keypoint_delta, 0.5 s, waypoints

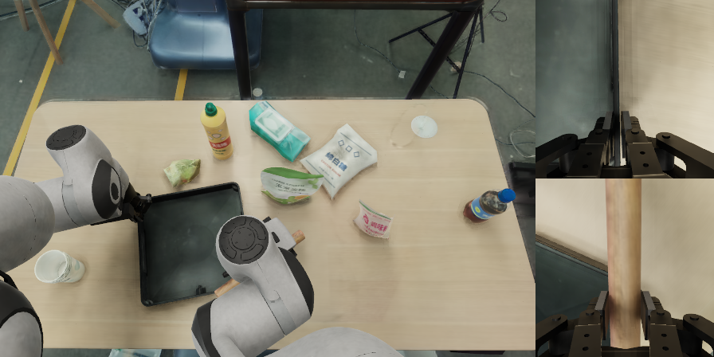R -49 790 102, -3 100 0, 58 2 -81, 24. L -353 850 246, 4 99 -16, -98 1 -19, 6. Camera 893, -2 93 38, 100 2 0

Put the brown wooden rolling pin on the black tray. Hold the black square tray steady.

R415509514526500483488499517 L501508500503500500492500497
